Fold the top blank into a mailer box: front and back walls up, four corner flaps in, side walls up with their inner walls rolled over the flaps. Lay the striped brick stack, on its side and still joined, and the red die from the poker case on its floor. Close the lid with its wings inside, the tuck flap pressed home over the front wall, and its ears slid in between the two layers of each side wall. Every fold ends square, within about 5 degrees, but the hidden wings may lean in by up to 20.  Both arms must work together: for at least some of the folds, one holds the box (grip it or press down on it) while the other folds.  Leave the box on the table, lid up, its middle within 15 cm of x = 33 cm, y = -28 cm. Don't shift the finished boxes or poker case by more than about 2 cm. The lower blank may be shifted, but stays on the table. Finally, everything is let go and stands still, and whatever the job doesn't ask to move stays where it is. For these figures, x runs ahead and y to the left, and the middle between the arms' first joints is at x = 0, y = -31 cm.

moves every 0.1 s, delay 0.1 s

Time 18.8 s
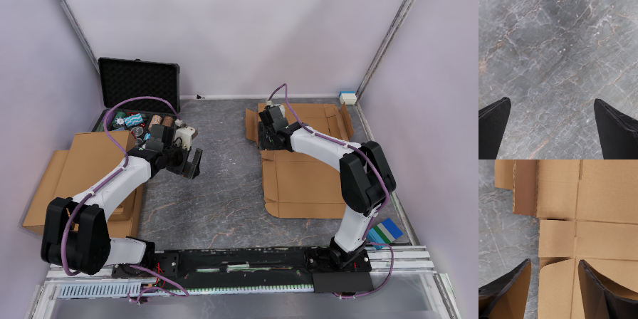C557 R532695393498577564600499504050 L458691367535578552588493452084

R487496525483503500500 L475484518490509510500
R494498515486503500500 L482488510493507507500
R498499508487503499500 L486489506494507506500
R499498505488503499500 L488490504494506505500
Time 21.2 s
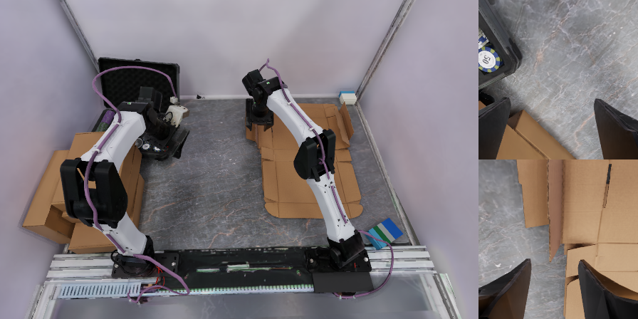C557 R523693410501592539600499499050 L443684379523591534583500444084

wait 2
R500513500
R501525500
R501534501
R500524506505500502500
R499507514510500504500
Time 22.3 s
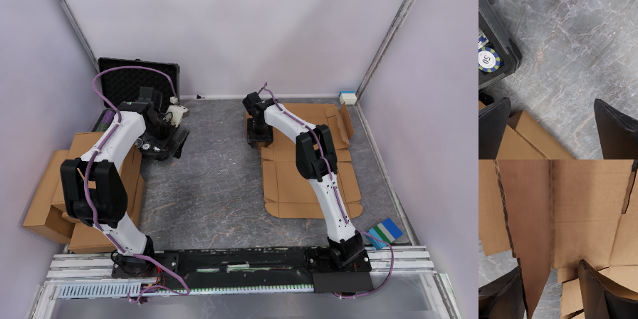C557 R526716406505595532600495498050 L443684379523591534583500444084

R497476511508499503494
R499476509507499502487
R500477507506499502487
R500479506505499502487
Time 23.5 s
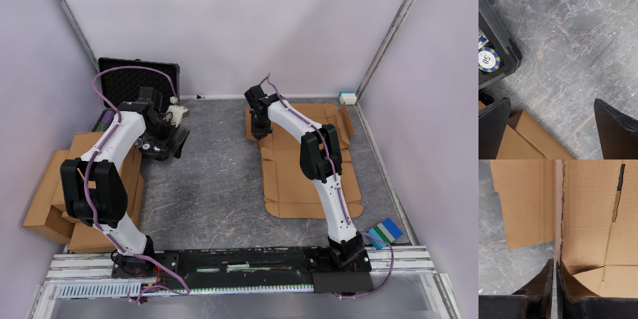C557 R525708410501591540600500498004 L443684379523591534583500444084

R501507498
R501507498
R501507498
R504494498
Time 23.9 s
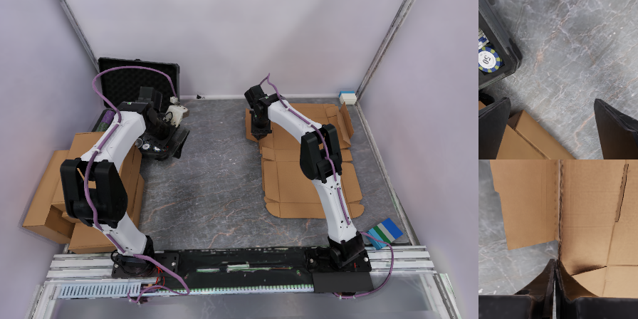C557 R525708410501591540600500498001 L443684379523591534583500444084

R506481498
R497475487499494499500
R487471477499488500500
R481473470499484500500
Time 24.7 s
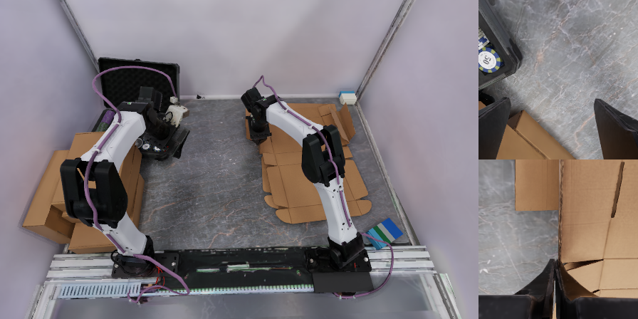C557 R523705402500593536599495512002 L443684379523591534583500444084

R464467464503477504500
R468474465502479503500
R465476464502478504500
R463477463503476505500
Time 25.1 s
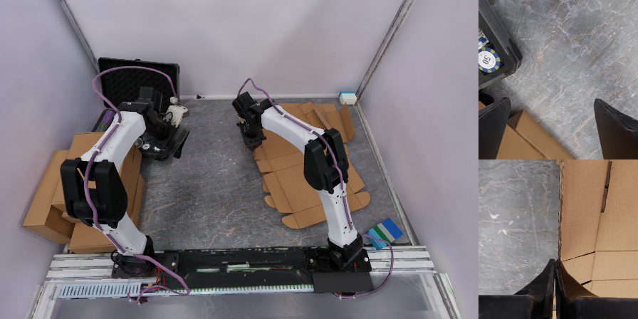C557 R515700390493594534594495533002 L443684379523591534583500444084

R469478467503479506500
R468477465503477506500
R466477465503475507500
R471478473504480507500
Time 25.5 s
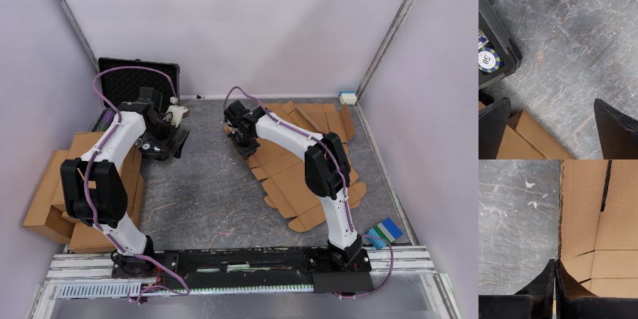C557 R508700380487595530586496551002 L443684379523591534583500444084

R473479471503477507500
R475478469503476507500
R477479465503472506500
R477478461503469507500
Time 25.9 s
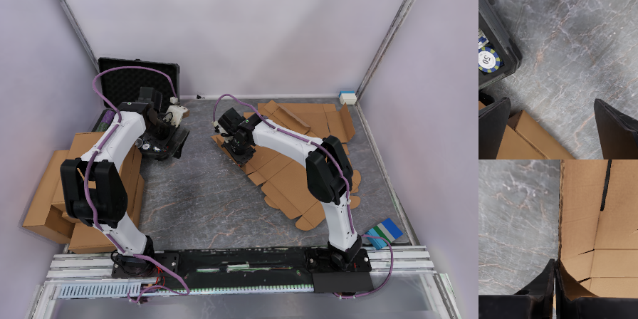C557 R505700372482595526577497564002 L443684379523591534583500444084

R480478461503468507500
R484479463502468507500
R491479466502468507500
R496480468502468507500
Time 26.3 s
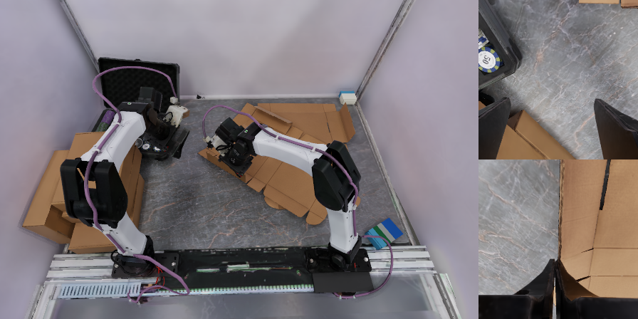C557 R503699360475595518554498584002 L443684379523591534583500444084

R501481468502467507500
R503481470502467508500
R508483472502466508500
R512486473502466508500
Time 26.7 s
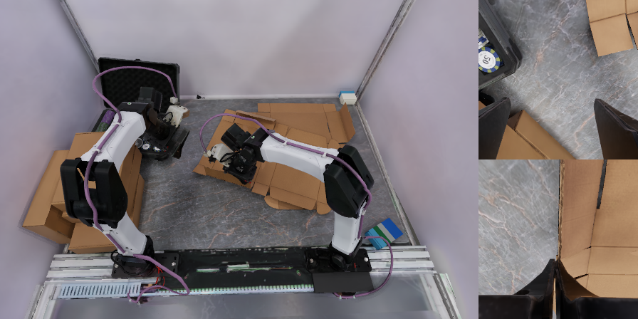C557 R506699353472595510533500594002 L443684379523591534583500444084

R517488477501466507500 L511503507499501500500
R520490479501466507500 L522506514499503501500
R524491484501466506500 L531509521498504502500
R527493485500466506500 L538505528500504502500
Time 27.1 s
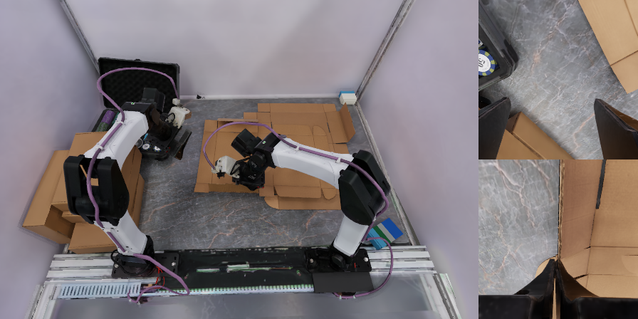C557 R514699346469595499501501600002 L446687379523592530582499442084

R528493488500466506500 L538500531502503501500
R529494489499466505500 L537498531502503501500
R530494491499466505500 L536499530502503501500
R531493492499466505500 L537501528501503501500
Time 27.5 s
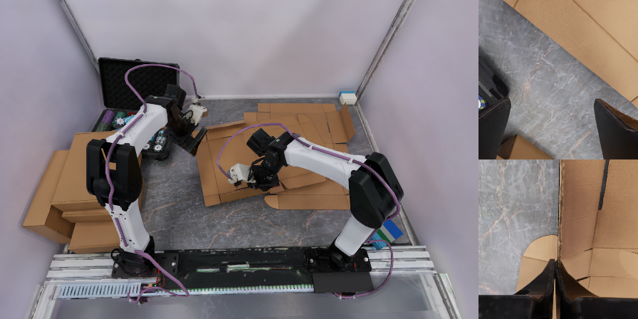C557 R524699345470595492477501597002 L456691386523593527578499438084

R533499488498467505500 L534502523499503501500
R531504485498469505500 L530501519499502502500
R527507482498473505500 L524499514498502502500
R520507485498477505500 L519498510
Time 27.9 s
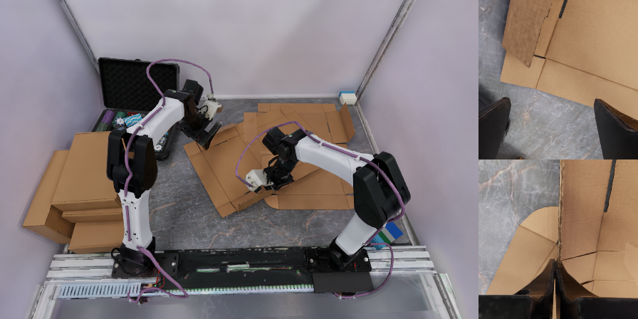C557 R536702346473595482449501586002 L468694396524593527575500434084

R514504489498481505500 L515497507
R510502492498484505500 L512496505499500501500
R507502493498487504500 L510496503
R506503492497490503500 L510495503499501501500
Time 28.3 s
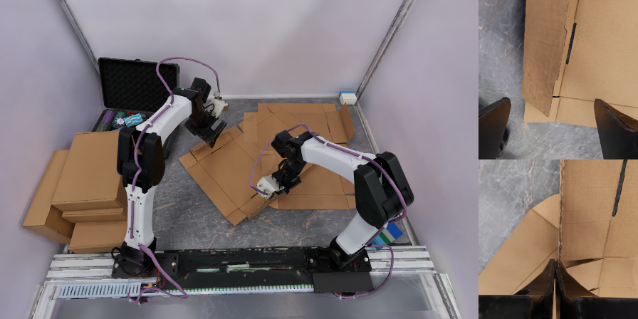C557 R542705346475594479436500577002 L472695399523594526574500433084

R505503491497491503500 L509495503
R506504490496493502500 L509495503
R506506490496493502500 L508496502
R506506491496494501500 L509496502499501501500
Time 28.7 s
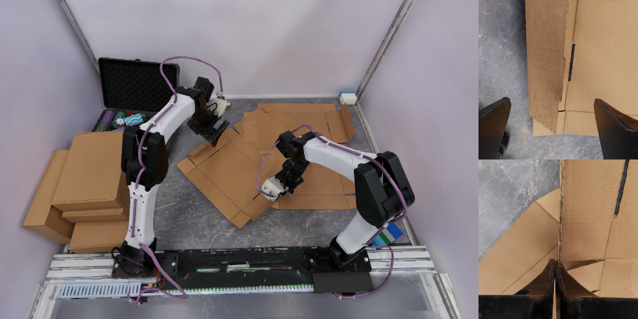C557 R544707347475594478430499572002 L474696400523594525574500432084

R503504491496495501500 L507495501
R501502491496496501500 L506494500
R499500491496497502500 L504494499
R499500491496498502500 L503493499
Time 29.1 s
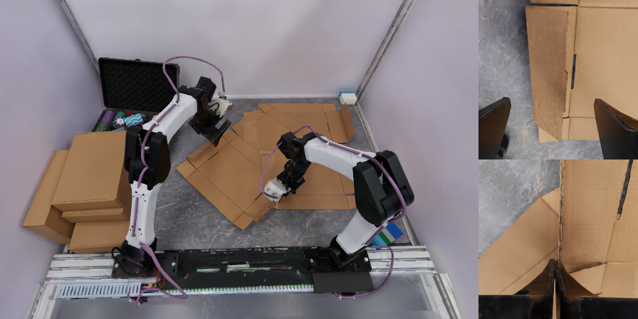C557 R546708347477594477428499569002 L475696401523594524573500432084

R499500491496499501500 L503493500
R499500490496499501500 L503494500
R499500490496499501500 L503495500
R499500491496499501500 L502497499
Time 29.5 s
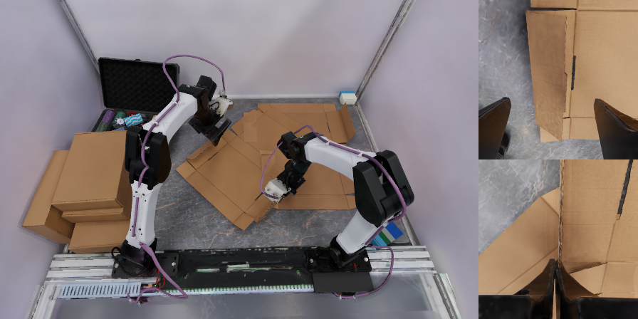C557 R546708347477594476427499568002 L476695401523594525573500432084

R499499491496500501500
R499499492496500501500
R498499493497501501500
R498499495
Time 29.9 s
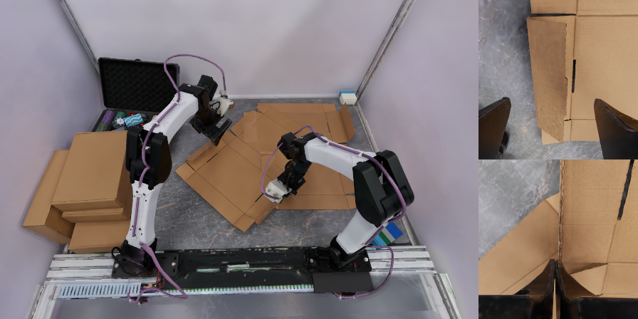C557 R546708346477594475426500568002 L476695401522595524573500432084

R499500498
hold
hold
hold
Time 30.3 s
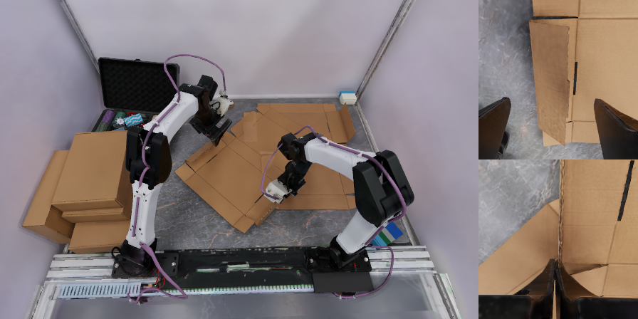C557 R546708345476593473426501568002 L476695401522595524573500432084

hold
L502514504
L504529506
L504532507
L504544506
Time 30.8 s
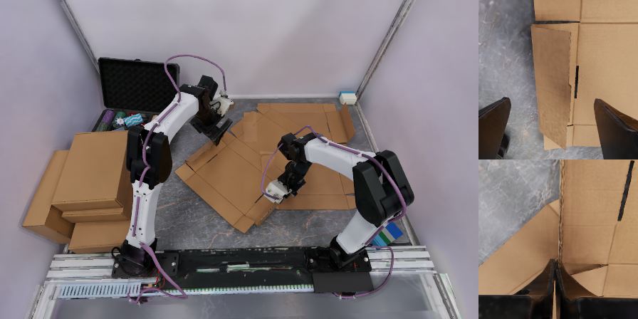C557 R546708345476593473426501568002 L477697402523594525573500432084

L504548507
L505541506
L496528512
L487513517
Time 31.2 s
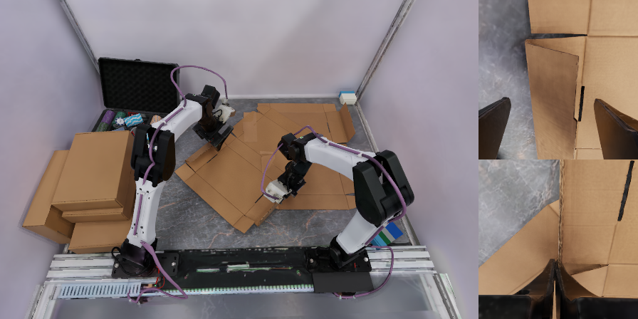C557 R546708344476593473427501568002 L477708403522595523573500432084

L480500516
L477491513
L480490506501500499494
L488492501500501499494
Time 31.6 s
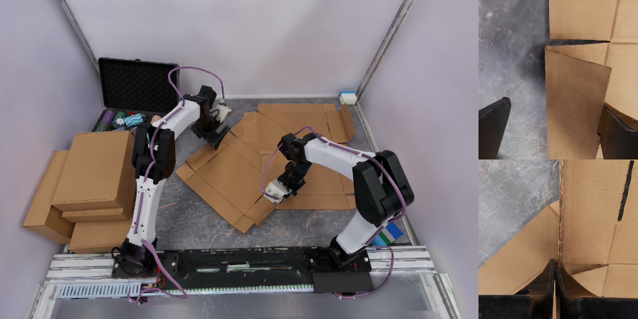C557 R546708344476593473427501568002 L473711407521595524574500433084

L496492498500502499487
L499491498500503499487
L499491498501503498487
L499491499501503498487
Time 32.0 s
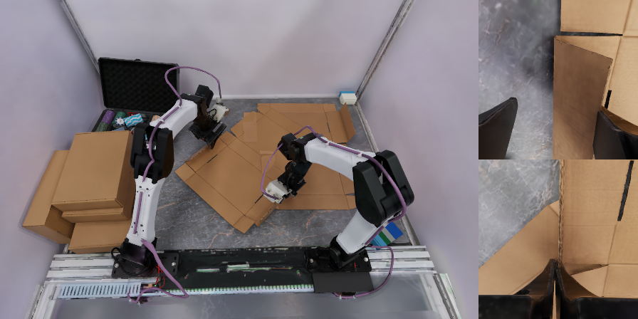C557 R546708344476593473427501568002 L471711407520595523575500433068

L500492499501502498487
L499492499501501499487
L499492500501500499487
L498493500501500499487
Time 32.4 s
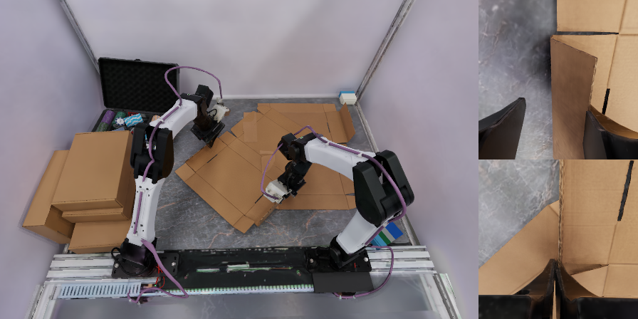C557 R546708344476593473427501568001 L472710407522595523573500432051

L498495500501500499492
L499498499
L499502498
L500505498
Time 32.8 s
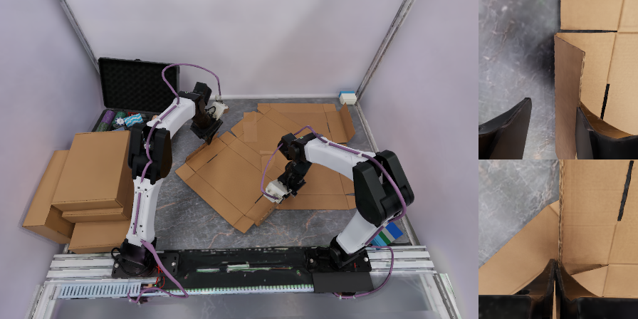C557 R546708344476593473427501568001 L471707408523594525573500432041

L500506498
L501505499499500500494
L501505499499500500494
L501504500499500500487
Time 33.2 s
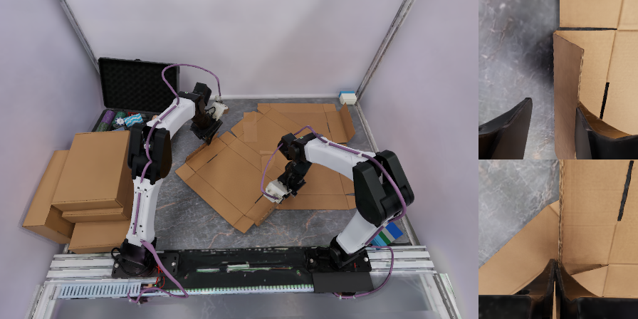C557 R546708344476593473427501568001 L471708407523594524573500432040

L501504500499500501487
L501504500499500501487
L501503500500500501487
L500503500500500501487
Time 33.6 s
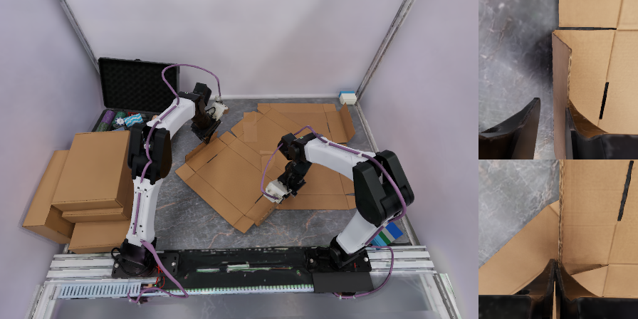C557 R546708344476593473427501568001 L471708407523594524573500432021

L500503501500499501489
L500503501500499501492
L500503501500499500494
L499503501
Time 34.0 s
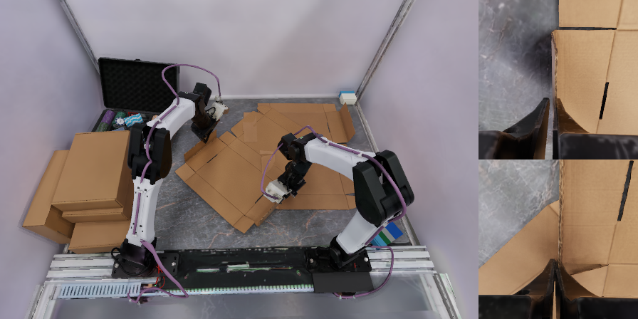C557 R546708344476593473427501568001 L471708407523594524573500432003

L500503500
L501503500
L501503500
R499499501501499501530 L500503500
R499499501501499501530 L500503500
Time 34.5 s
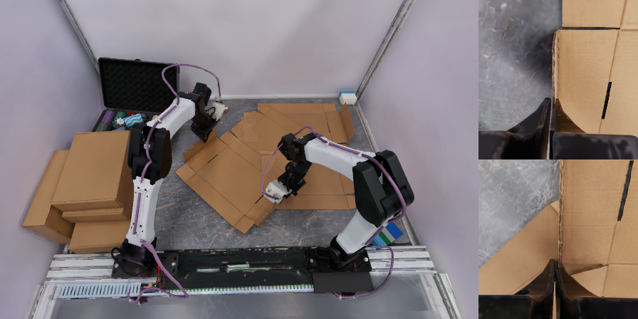C557 R546708344476593473427501568004 L471708407522594525573501432001

R499499501500499501524 L501503500
L501502500
L501502500
hold
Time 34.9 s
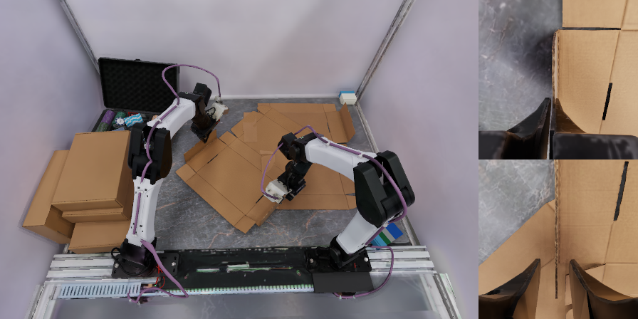C557 R546708345476593474427500568030 L471708407522594524573500432001

hold
R499486499499502501500
R499471499499505503500
R499466499499506503500
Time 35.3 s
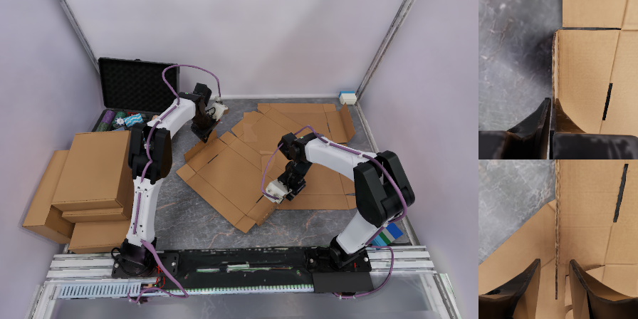C557 R546707345476593473427500568030 L471708407522594524573500432001

R498457499499512508500
R498455495497519511500
R493458488495524514500
R486461483495526515500
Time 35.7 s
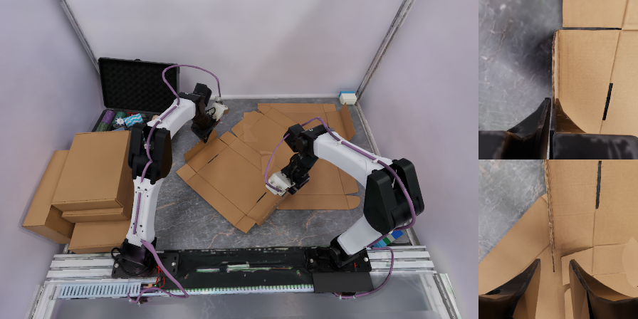C557 R545696346467592478433494574030 L471708407523594525573500432001

R476472477495526516500 L497493486499494500500
R471484472494527517500 L494486473499488500500
R477496477493521513500 L493486473499489501500
R471502478494520513494 L491476470500486501500
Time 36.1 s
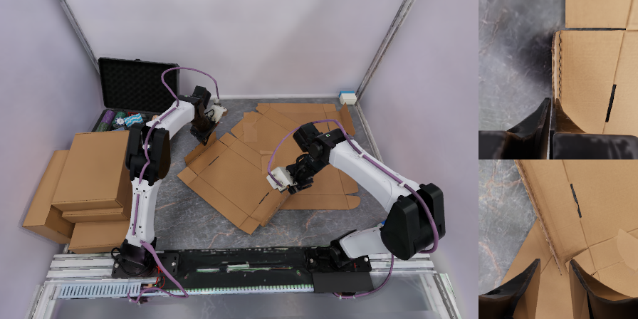C557 R542688341452587486450487586030 L471710405522594525576499435001

R465504481496521514494 L491469472503484502500
R468506482497518513487 L492469476504486502500
R465502482498520514487 L491463477506485502500
R462500486498523516488 L491463479507483502500
